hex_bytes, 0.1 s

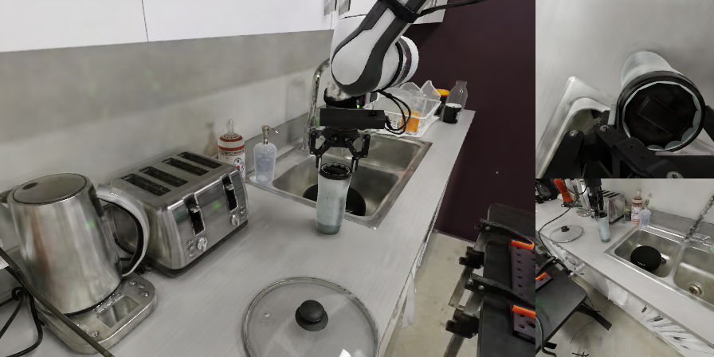R 176 347 725, 0 100 0, -99 0 11, 78. Camera 703, 1 46 89, 100 -2 0

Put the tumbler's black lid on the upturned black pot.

800800800805802613911
